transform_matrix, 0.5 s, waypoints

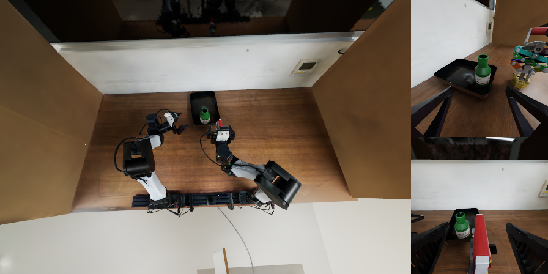R 361 -56 210, 100 -6 -3, -6 -100 0, 96. L 450 149 137, 50 -85 -19, -86 -51 0, 89. Camera 28 26 910, 37 0 -93, -4 -100 -1
right matrix: 0.030 -0.063 0.998 0.361 -0.006 -0.998 -0.063 -0.056 1.000 -0.004 -0.031 0.210; gripper: 0.096
left matrix: 0.095 -0.862 0.497 0.450 -0.163 -0.506 -0.847 0.149 0.982 0.000 -0.189 0.137; gripper: 0.089

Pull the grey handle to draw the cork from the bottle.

right matrix: 0.032 -0.067 0.997 0.309 -0.003 -0.998 -0.067 -0.053 0.999 -0.001 -0.032 0.218
left matrix: 0.082 -0.867 0.492 0.449 -0.164 -0.499 -0.851 0.149 0.983 -0.011 -0.184 0.137; gripper: 0.090
